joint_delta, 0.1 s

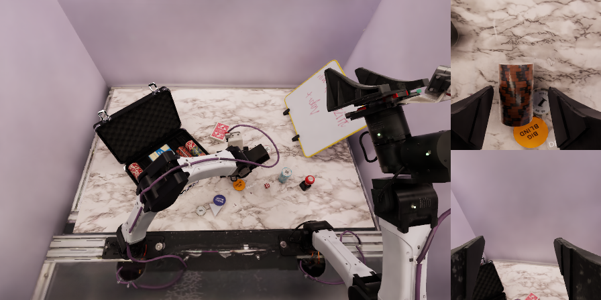R joints 6 47 86 -14 -9 19, 218 -240 580, 87 26 42, 38 -89 -24, 83. L joints -60 123 92 -44 -37 -66, 291 -46 35, 63 12 -77, 19 -98 0, 64. Camera -135 12 889, 51 -3 -86, -2 -100 2

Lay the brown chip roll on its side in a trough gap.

L499501485509491489481
